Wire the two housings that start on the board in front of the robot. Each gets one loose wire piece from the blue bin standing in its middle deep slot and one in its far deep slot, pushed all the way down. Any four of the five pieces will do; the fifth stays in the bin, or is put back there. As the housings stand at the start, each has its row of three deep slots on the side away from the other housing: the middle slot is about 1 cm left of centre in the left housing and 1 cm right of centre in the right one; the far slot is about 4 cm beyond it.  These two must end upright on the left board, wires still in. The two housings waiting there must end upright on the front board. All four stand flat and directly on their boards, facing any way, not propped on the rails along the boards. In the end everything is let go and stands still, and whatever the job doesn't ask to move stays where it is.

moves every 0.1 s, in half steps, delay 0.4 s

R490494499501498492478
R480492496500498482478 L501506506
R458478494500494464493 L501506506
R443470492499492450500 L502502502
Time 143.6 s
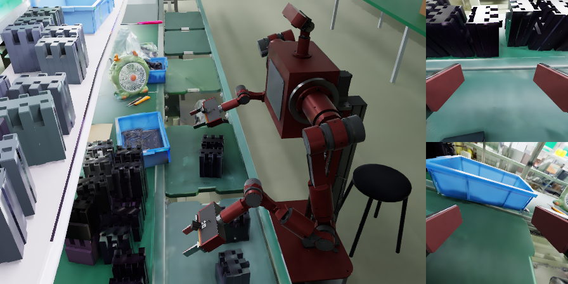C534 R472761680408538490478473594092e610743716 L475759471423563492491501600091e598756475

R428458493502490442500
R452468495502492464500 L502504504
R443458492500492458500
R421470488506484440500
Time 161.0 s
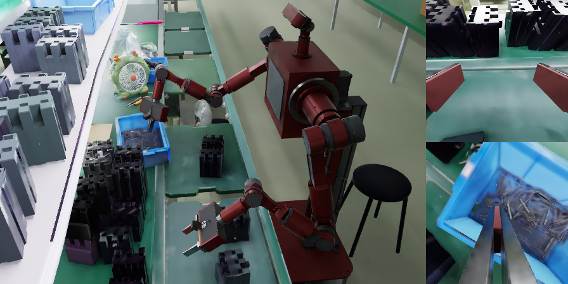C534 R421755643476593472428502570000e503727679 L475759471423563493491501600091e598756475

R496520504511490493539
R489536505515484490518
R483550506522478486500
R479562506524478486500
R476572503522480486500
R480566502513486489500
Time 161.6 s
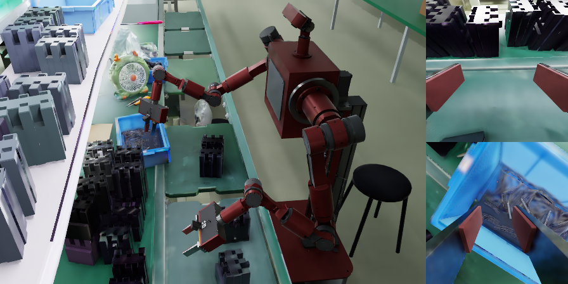C534 R420760643482596477423501564039e500724678 L475759471423563493491501600091e598756475

R482554500506494497500
R488538499
R494524499
R496512500
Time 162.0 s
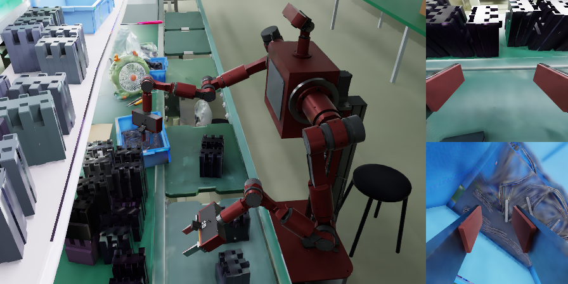C534 R415774644494599490415500552038e494716676 L475759471423563493491501600091e598756475

hold
hold
hold
hold
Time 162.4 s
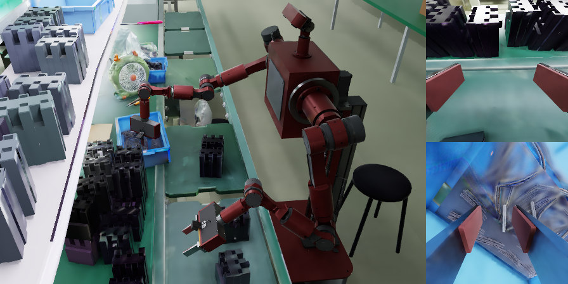C534 R414780644494599491415500552038e493714674 L475759471423563493491501600091e598756475

R494510499500500500473
R488520499500498500473
R486526501500498498493
R482528500
R488518499
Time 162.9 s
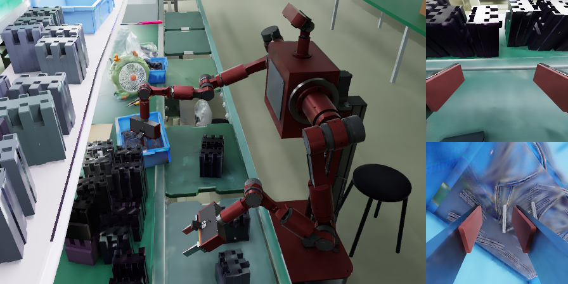C534 R413781644494599491415500552019e492713674 L475759471423563493491501600091e598756475

R494508497
R498504500
hold
hold
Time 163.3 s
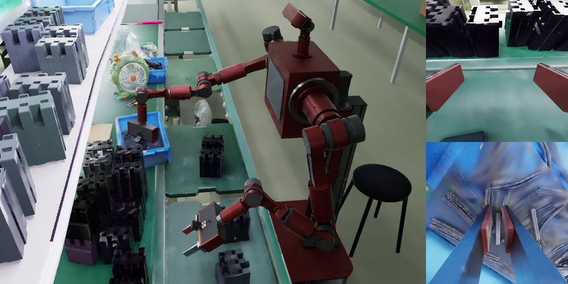C534 R410787644495599491414500551013e489709673 L475759471423563493491501600091e598756475

hold
R500500500500500500487
R500500500500500500487
hold
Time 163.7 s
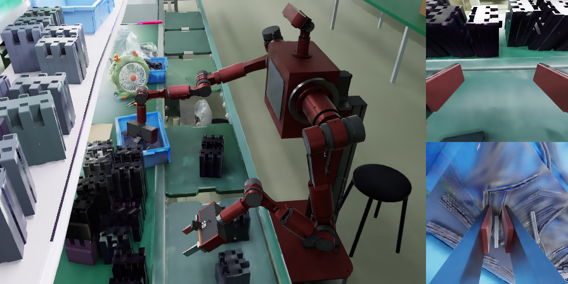C534 R410787644495599491414500551012e489708672 L475759471423563493491501600091e598756475

hold
hold
hold
hold
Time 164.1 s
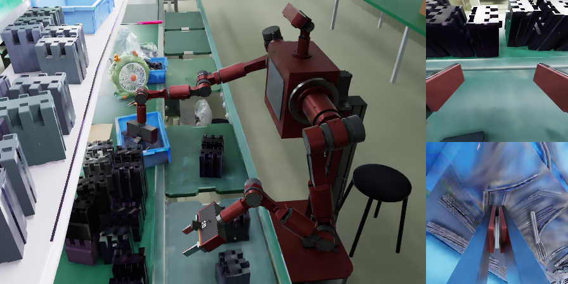C534 R410787644495599491414500551004e489709672 L475759471423563493491501600091e598756475

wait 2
R502490500
R502478500
R510454501498498502496
R518434502494498503496
R530416503489496507496
R540398502485494509496
R560404502472494513496
R572414499462492518496
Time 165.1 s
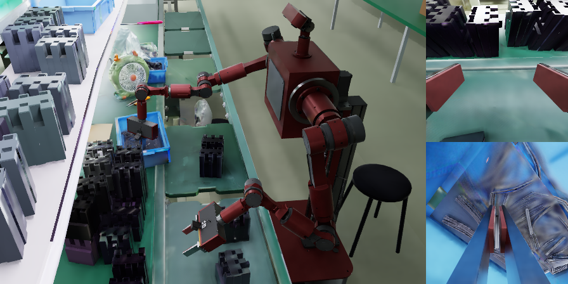C534 R412777643493599489413500549004e492713675 L475759471423563493491501600091e598756475

R593432500452490519496e589588529
R605442497443488524496e610594522
R615450498437488526496
R619452496437488526496
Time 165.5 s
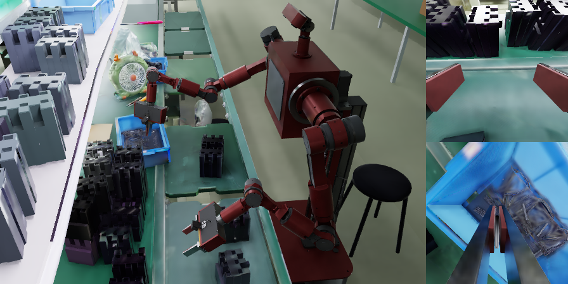C534 R424755643484594468411500545005e503726681 L475759471423563493491501600091e598756475

R621466494440486520496
R623466495440484518496
R625478497444480512496
R625486497449476509496
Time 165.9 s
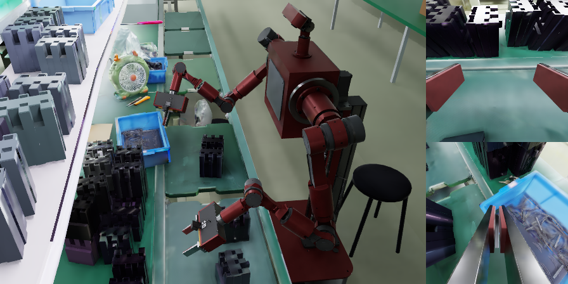C534 R447742642473566429407500536005e525743685 L475759471423563493491501600091e598756475

R625492495451476507496
R623496497453476507496e592516489
R605504497461478506496e577510494
R585510499470482503496
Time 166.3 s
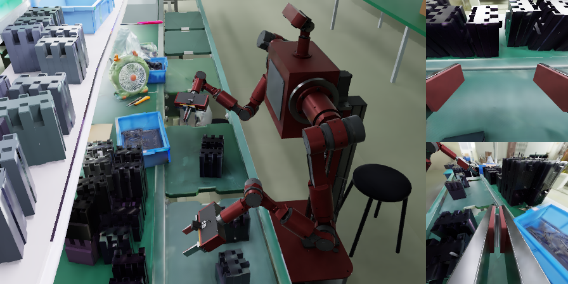C534 R473737641481528406402501520005e549752683 L475759471423563493491501600091e598756475

R555516498480488500496
R530520499490494499496
R514516499
R506510501
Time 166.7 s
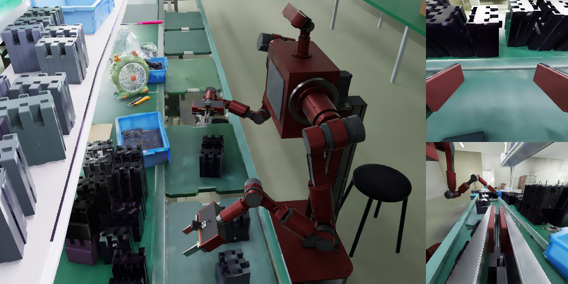C534 R496737641497498400400500503005e565755680 L475759471423563493491501600091e598756475

R502504500
hold
hold
hold
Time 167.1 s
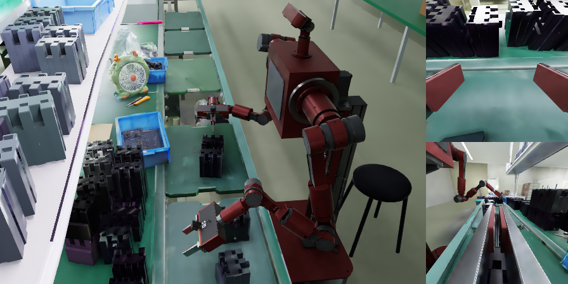C534 R500740641500493400400500500005e569755679 L475759471423563493491501600091e598756475

R500514502
R500526502
R500534502
R500538502
R500532502
R500526502
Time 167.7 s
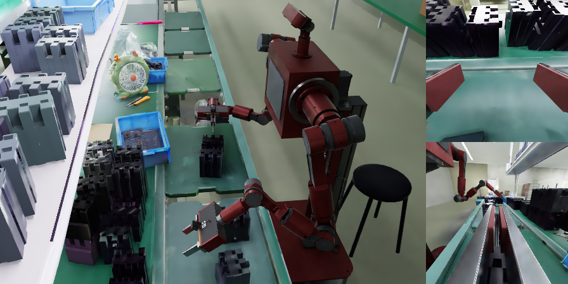C534 R500743640500493400400500500005e569755680 L475759471423563493491501600091e598756475

R500526502
R500526500
R500526500
R500528500
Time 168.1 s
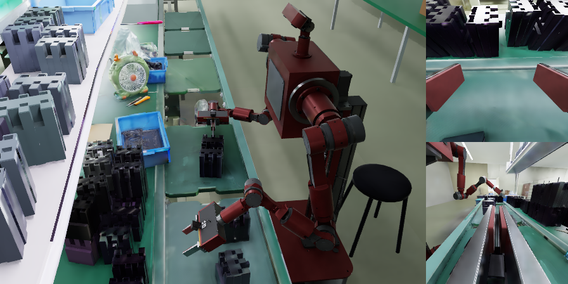C534 R500750641500493400400500500005e570755681 L475759471423563493491501600091e598756475

R500524500
R500518500
R500510500
hold
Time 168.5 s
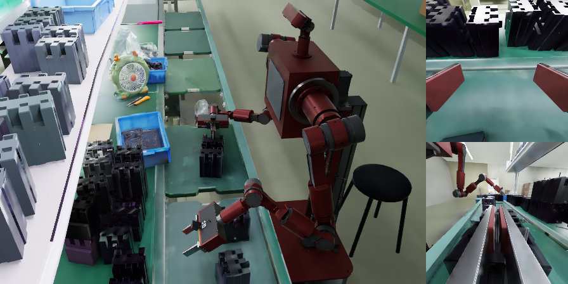C534 R500756641500493400400500500005e570755682 L475759471423563493491501600091e598756475

hold
hold
R500500500500500500514
R500500500500500500512
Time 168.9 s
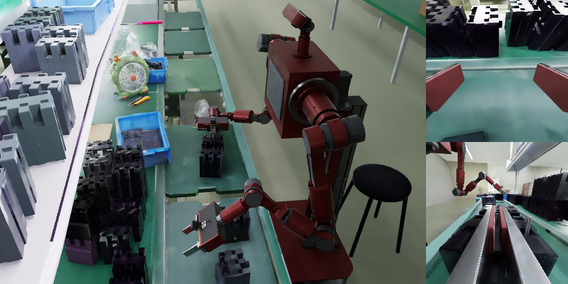C534 R500758641500493400400500500005e570755683 L475759471423563493491501600091e598756475

hold
hold
hold
hold
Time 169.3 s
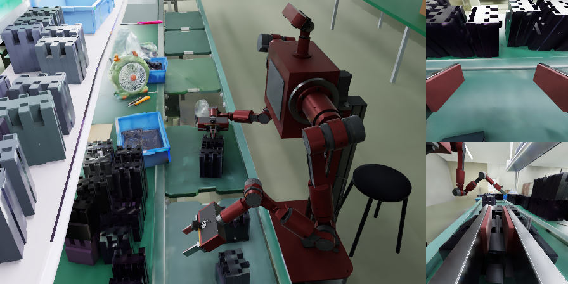C534 R500758641500493400400500500017e570755683 L475759471423563493491501600091e598756475

R500492504
R499484506
R501474508510500501500
R501468510518500502500
R497470508536500502500
R498474504552500499500
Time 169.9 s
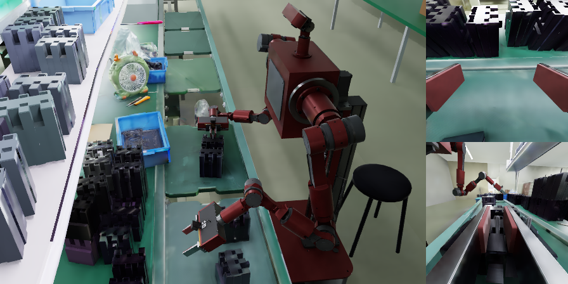C534 R500757641500493400400500500017e570755683 L475759471423563493491501600091e598756475

R494484497568500501540
R491496493578500502540
R487500493580506500540
R487502493579510498535
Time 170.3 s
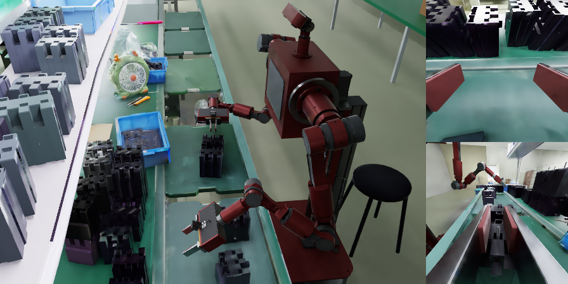C534 R500750643500519402400501500017e568755686 L475759471423563493491501600091e598756475

R486502495573520495516e397482501
R487502493571530493500e390474478
R490500495559542490500
R493498493547554489500
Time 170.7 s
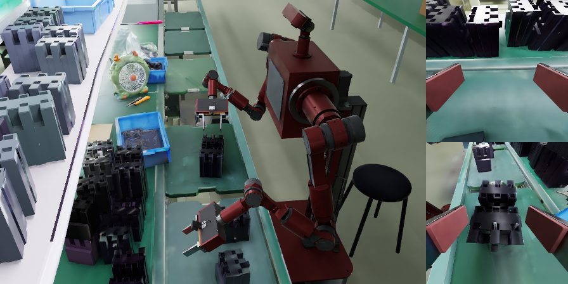C534 R498750641498571429400503505089e554753690 L475759471423563493491501600091e598756475

R499502492533564489500
R503502490523570490500
R507504491513574491500
R507506493507578495500e516502457
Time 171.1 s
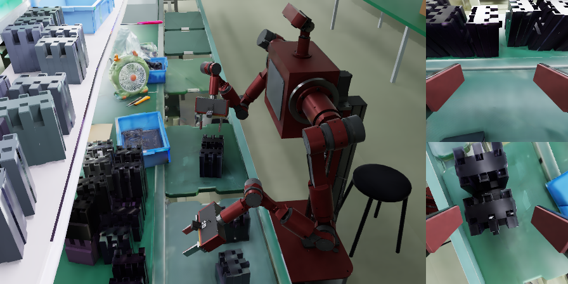C534 R497752640491595471408503539091e537749684 L475759471423563493491501600091e598756475

R511510495504580498500e528506461
R510512497504578502500
R510512497500568504500
R510512497498560504500
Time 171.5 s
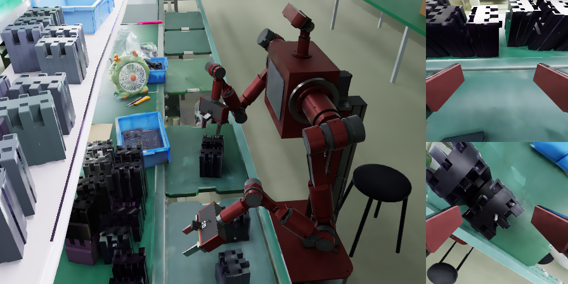C534 R497752639485598489445501583091e536748672 L475759471423563493491501600091e598756475

R508510497500542504500
R506506499500526502500
R502502500500512502500e518500482
Re513500487
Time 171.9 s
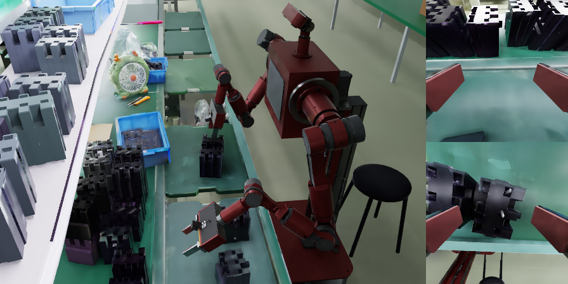C534 R499755638480598499495500600091e543750665 L475759471423563493491501600091e598756475

hold
hold
hold
R500510500
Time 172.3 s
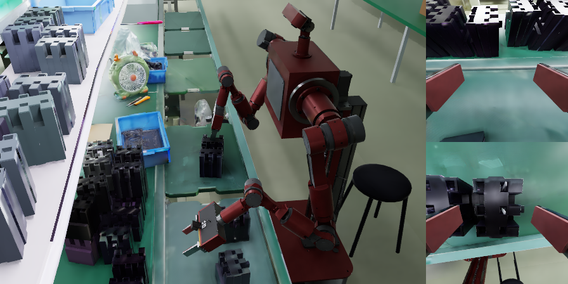C534 R500756638479598502507500600091e548750662 L475759471423563493491501600091e598756475

R500518502
R502528502
R502532502
R502530502
R500526502
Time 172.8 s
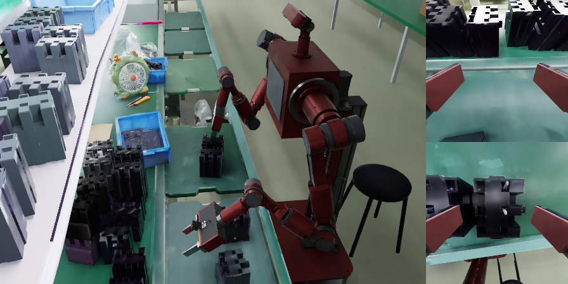C534 R500757638478598501506500600091e550751662 L475759471423563493491501600091e598756475

R502522502
R502516500e521502496
R500508500500500500460e513500493
R500502500500500500460
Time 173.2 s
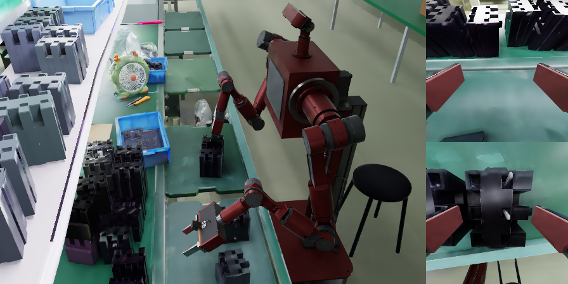C534 R500764638478598501506500600091e556753664 L475759471423563493491501600091e598756475

R500500500500500500460
R500502500500500500460
R500500500500500500460
hold
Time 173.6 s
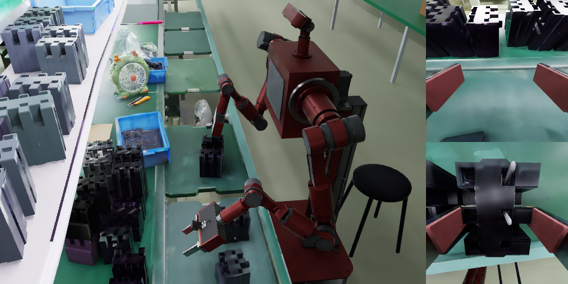C534 R500766639478598501507500600077e559753664 L475759471423563493491501600091e598756475

hold
hold
hold
R500494502
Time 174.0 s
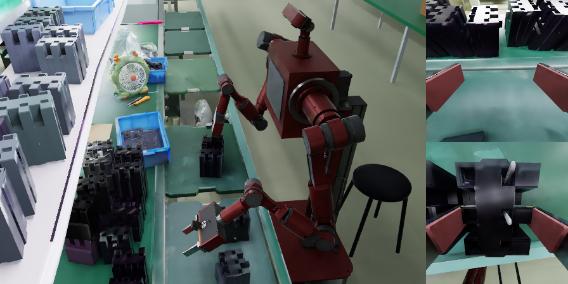C534 R500766639478598501506500600077e558753664 L475759471423563493491501600091e598756475

R500488502
R491470509
R480454516
R455438524
R430426531
R421418526500496500490
R414412519500490500490
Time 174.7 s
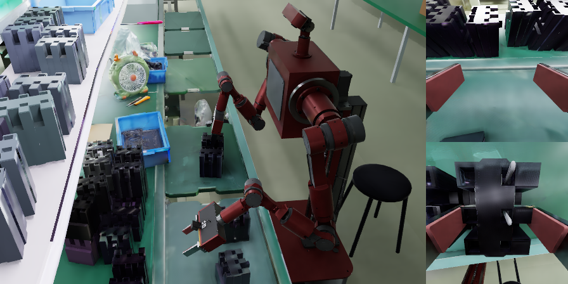C534 R499760641479598502506500600077e550751663 L475759471423563493491501600091e598756475

R421404502500478502490e383428486
R433402487500468502490e396422479
R446406456498460500490
R460414436500454500490
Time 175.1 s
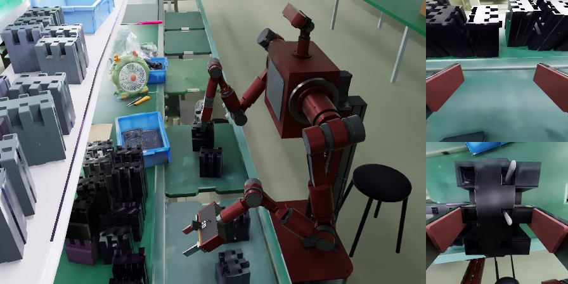C534 R483744646480598501502500600077e527741662 L475759471423563493491501600091e598756475

R481434410500448502490
R497456393500446500490
R513476379500446500490
R523492378500448500490
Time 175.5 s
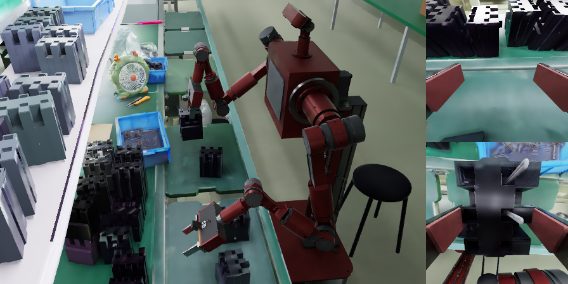C534 R471724638481598495473500596077e509727657 L475759471423563493491501600091e598756475

R531504375498450500490
R535510377498452500490
R540520382500454500490
R542526384500456500490e548498441
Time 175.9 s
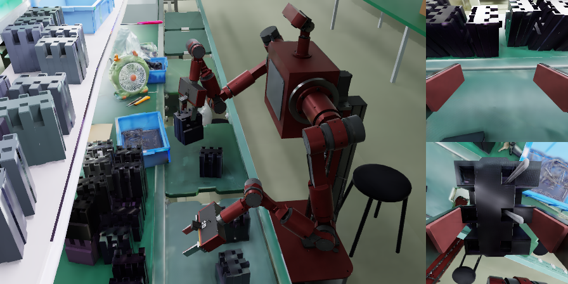C534 R473719614484598488437500578077e507718644 L475759471423563493491501600091e598756475

R548534388500458500490e554504445
R554542391500460500490
R556556401500460500490
R558564409500462500490
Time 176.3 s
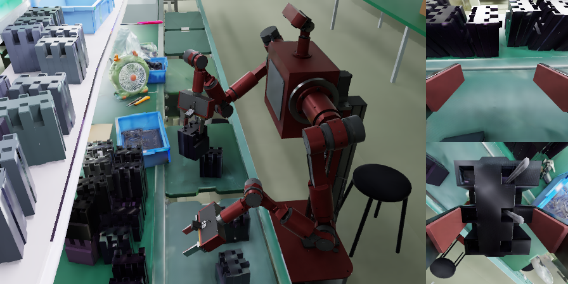C534 R480722588489598482414500551077e515717633 L475759471423563493491501600091e598756475

R561570416500466498490
R565574418500468498490
R566578426500470500490
R568580427500470500490
